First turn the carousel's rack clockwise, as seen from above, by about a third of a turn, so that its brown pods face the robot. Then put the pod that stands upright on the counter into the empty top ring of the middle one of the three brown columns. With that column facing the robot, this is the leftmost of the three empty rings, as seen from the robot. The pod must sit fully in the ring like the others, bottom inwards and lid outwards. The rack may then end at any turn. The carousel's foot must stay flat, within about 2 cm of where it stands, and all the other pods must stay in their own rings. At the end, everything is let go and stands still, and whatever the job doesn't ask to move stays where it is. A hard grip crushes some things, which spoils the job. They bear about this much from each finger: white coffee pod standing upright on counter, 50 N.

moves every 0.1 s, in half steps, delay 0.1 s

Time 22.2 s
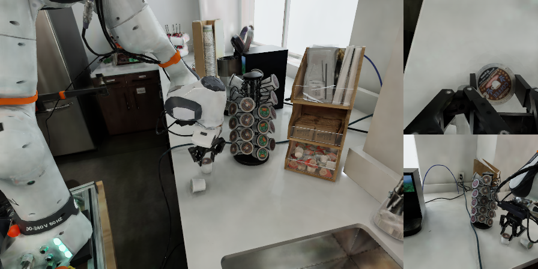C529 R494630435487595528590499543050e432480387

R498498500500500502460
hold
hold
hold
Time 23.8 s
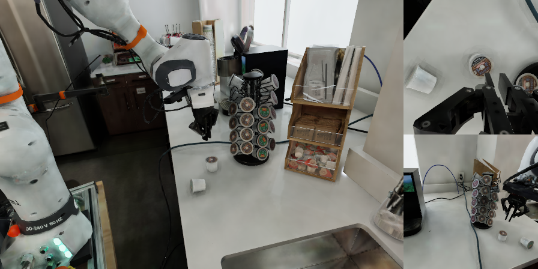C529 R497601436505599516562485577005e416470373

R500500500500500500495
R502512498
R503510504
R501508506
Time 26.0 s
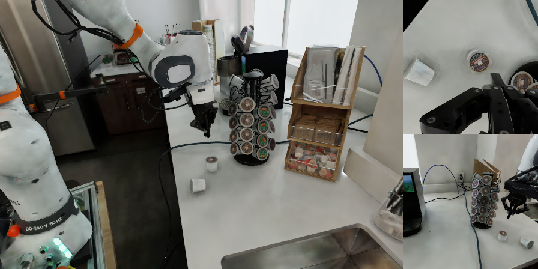C529 R498602436505599515562485577003e415470372

R501540494509532519540
R505550493510540523540
R509556495510546525540
R512554496510544525540
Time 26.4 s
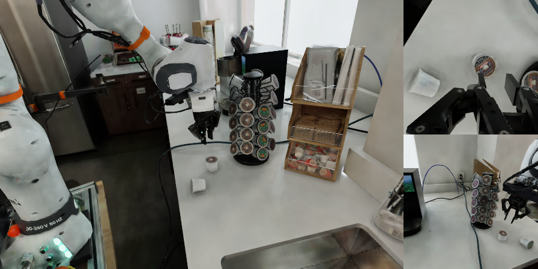C529 R498608434499598519575488565040e419471375

R508540501509534521530
R507532503509530519521
R503526506509528517512
R499522506509524517500
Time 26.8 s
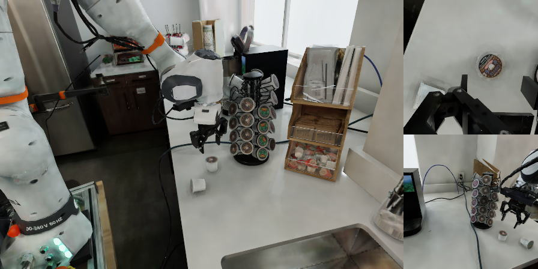C529 R499614432495597522584492553069e423474379

R497518507509522517500
R495512509506516515500
R494510511506516515500
R494510511508516515500
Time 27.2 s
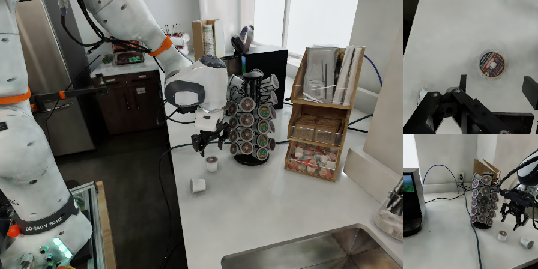C529 R500618431493597525589495545071e426475381

R494512511508518515500
R494510511508516513500
R492504513506512511500
R490500516505508509500
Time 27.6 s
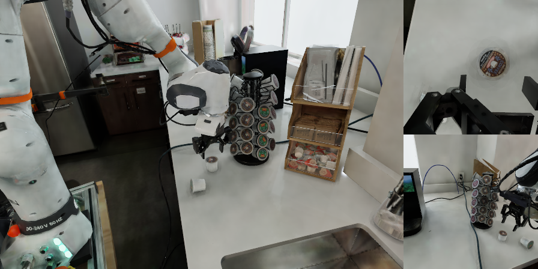C529 R501620431492596526592497539071e427476382

R490496516505506509500
R490494516505506509500
R490494516505506509500
R494494511505504507500
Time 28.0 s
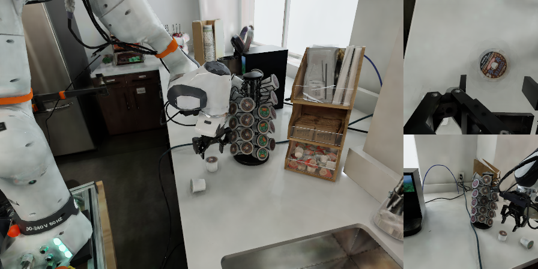C529 R500620432490596528592499538071e428476382

R495496507
R496498503
hold
hold
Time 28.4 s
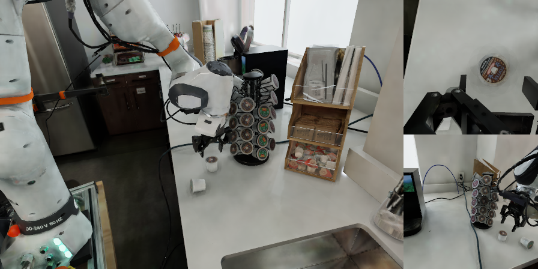C529 R499619433488595529593500537071e428477382

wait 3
R499518506
R500532510
R500542514
R506544511
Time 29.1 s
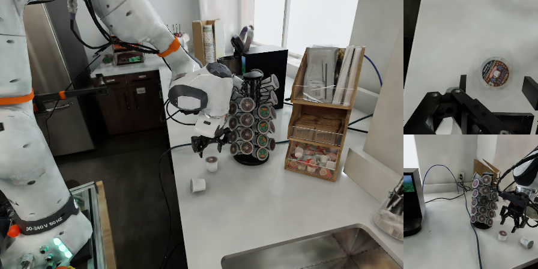C529 R498621434487595530593501536071e429477383

R511540508499498494500
R515534506499498494500
R515528506499498494500
R515524504499498492500
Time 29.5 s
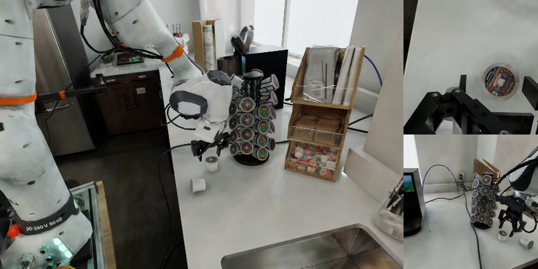C529 R497626436486594530593503536071e432480386

R515524504499498492500
R513524504499498492500
R512518502499498494500
R512514500499498494500
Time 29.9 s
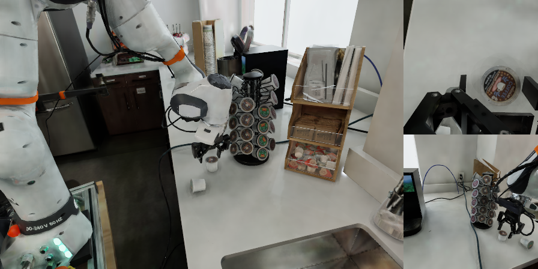C529 R497629437486595529593502536071e433481387

R514508498499498494500
R514506498499498494500
R512504496499498494500
R512504496499498494500
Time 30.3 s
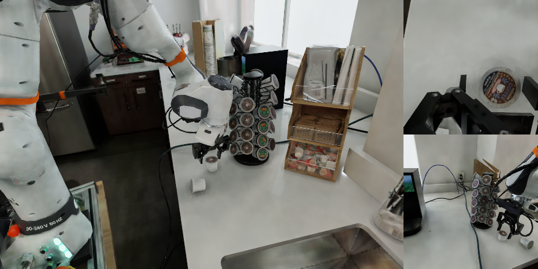C529 R498630437487595529593502536071e434482388

R508504497499498494500
R506504497
hold
hold
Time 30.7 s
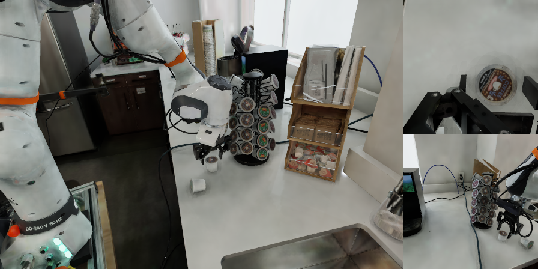C529 R499630437489595529593500536071e434482388

hold
hold
hold
R498498500500500500460
R498498500500500500460
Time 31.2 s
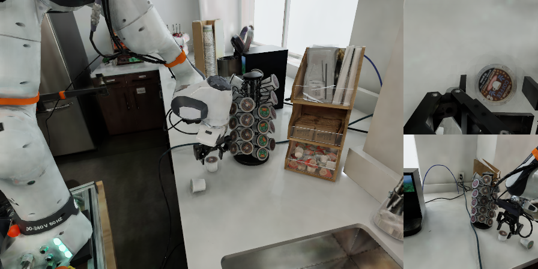C529 R499630437489595529593500537068e434482388

R498498500500500500460
R498498500500500500460
R498498498500500500460
R498498498500500500460
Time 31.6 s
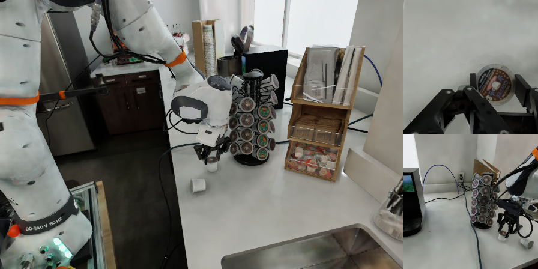C529 R499630437489595529593500537050e434482388

R498498498500500500460
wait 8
R496476499
R494452499500498498490
R481416493497488492490
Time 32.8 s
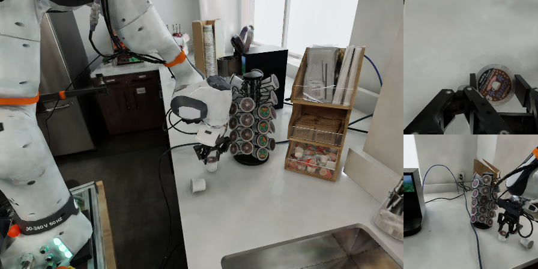C529 R499629437489595529593499537050e432480387

R467386485494478487490
R465382483491470481490
R467388485488466477490
R476406488486462476490
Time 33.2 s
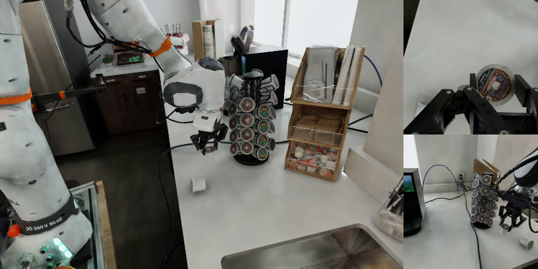C529 R498616436494596526588492548050e425475381

R488424490486460474490
R499436492486460474490
R505442493486460472490
R509442493485460470490
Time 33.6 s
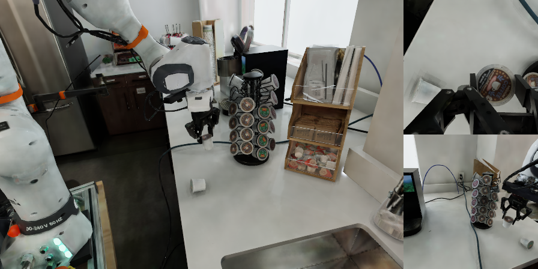C529 R496603436503598519571484569050e415470372

R511442494487460470490
R512440496487460470490
R510438498487460470490
R510438498487458470490
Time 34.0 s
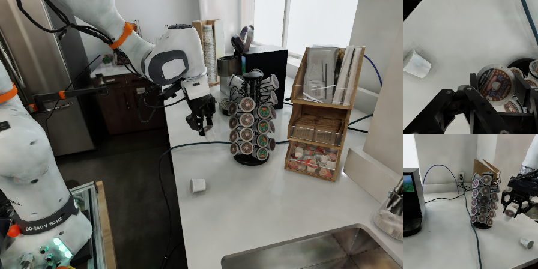C529 R498596436513598516554480581050e410468367

R510438498487458468490
R512438498487456468490
R514440496487456468490
R515440494485456468490
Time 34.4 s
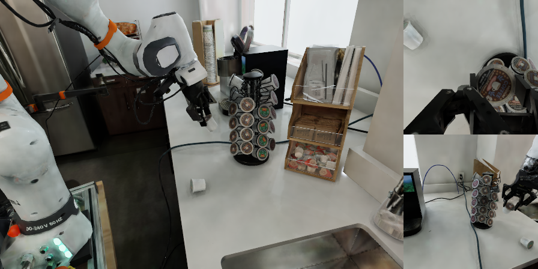C529 R499585437527595515529478593050e404467362

R517438491485456468490
R517438493485456468490
R517438493487456468490
R517438493487456468490
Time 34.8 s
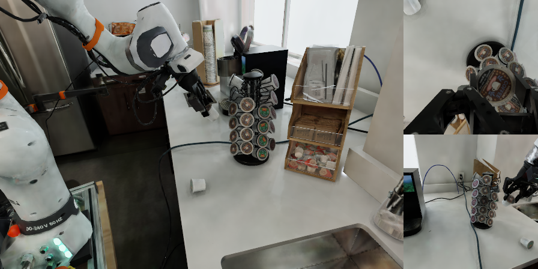C529 R500576438538591516504481598050e399467357

R517438493485456468490
R517436493485456468490
R519436495485456468490
R533430501485456468490
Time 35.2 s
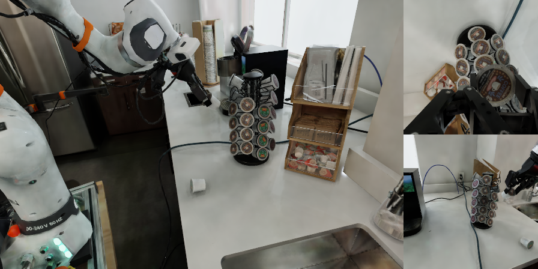C529 R501567439548585521479488597050e394467353

R545424505485458468490
R552448508488470476490
R554470506491482483490
R552490508494490489490
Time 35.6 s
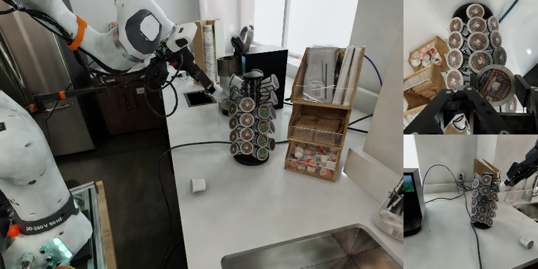C529 R504559440554580526461496592050e392467350

R552500508495494493490
R552506510495496495490
R552506510495496495490
R552506510495496495490
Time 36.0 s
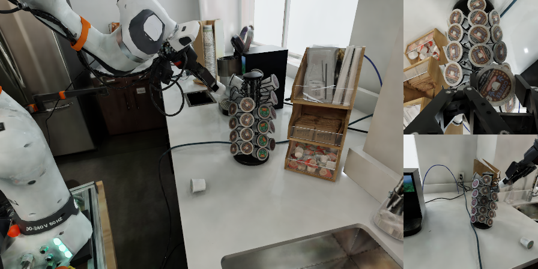C529 R507559441554579527459497591050e393467352

R552506508495496495490
R546504507495498497490
R541502504495498497490
R535500503495500497490
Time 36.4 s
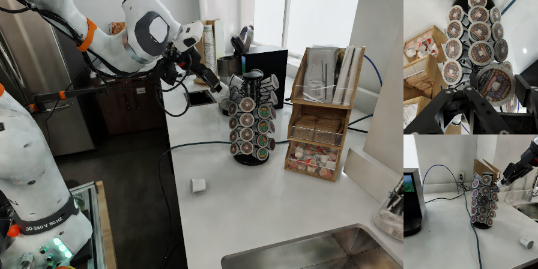C529 R509560442555579528458497591050e396467354

R533498503
R531498501
R531498501
R526500500
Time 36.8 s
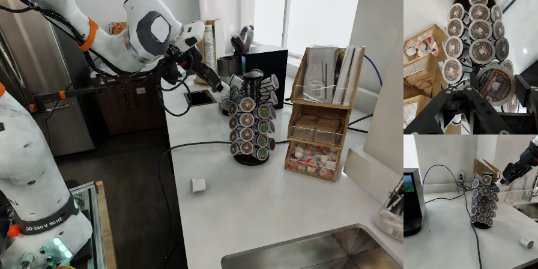C529 R511560442555579527458498591050e397467355

R520502501
R510502500
hold
hold
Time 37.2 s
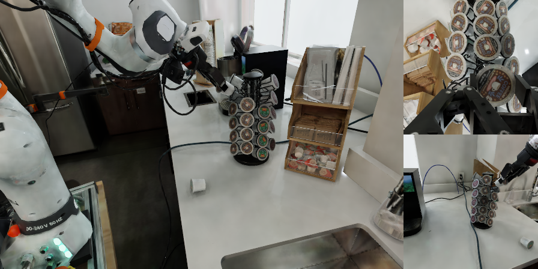C529 R514560443556579526458500591050e399467356

R496498499
R496498499
R496498499
R496498499
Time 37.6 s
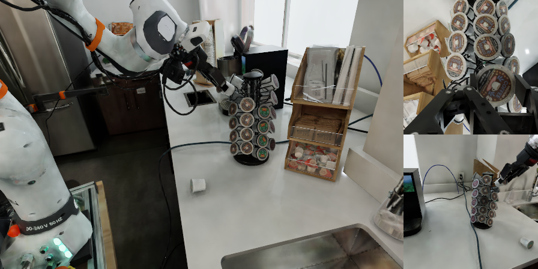C529 R514560443556579526458500591050e399467356

R496498499
R496498499
R496498499
R496498499
R498502500500496500490
R502508500500494500490
R507514503500492500490
R513518506500492500490
R516524512500492500490
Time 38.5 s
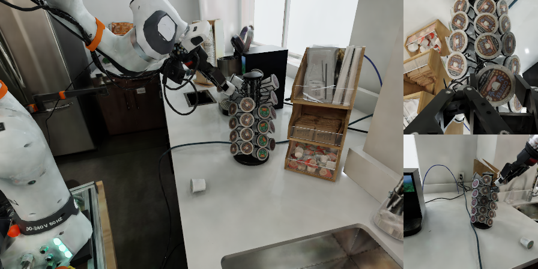C529 R515560442556579527457500590050e400467357

R521528515500494500490
R525530518501494496490
R533528519503496491490
R537526519506498487490
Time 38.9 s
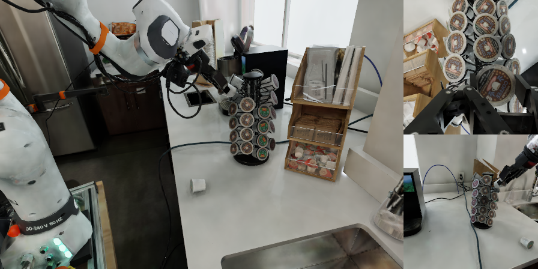C529 R516563444557577528455500589050e402467359

R535526519508500487490
R529522518507500491490
R527520518507500493490
R526516522509498491490
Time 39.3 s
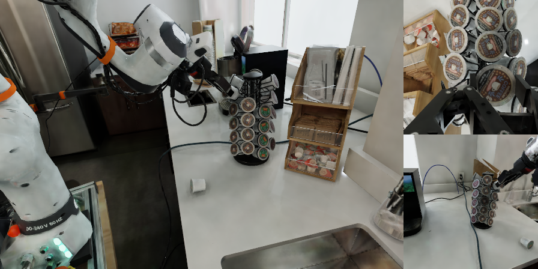C529 R519566444562573529456501590050e406467363

R524514523509498491490
R526516522511498492490
R528516524511498492490
R526516526509498495490
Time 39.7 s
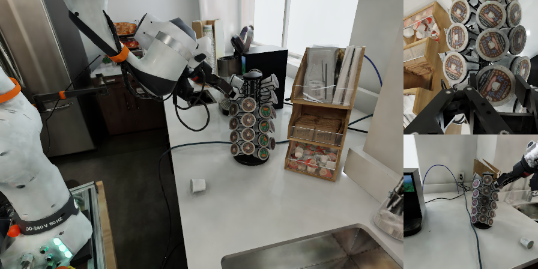C529 R521567444567568532455502589050e409468365

R520512525508498497490
R514510524
R509508521
R507506517
